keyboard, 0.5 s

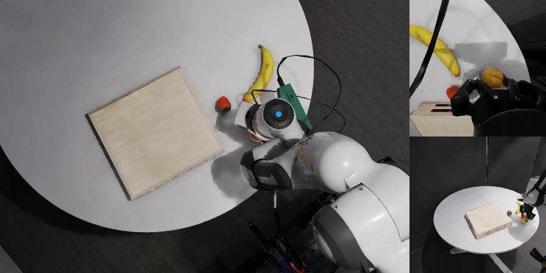R 163 1451 174, 0 100 1, 41 1 -91, 53. Camera 1480, 0 99 11, 100 0 0

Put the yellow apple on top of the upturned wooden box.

> a40 r74 w10 x40
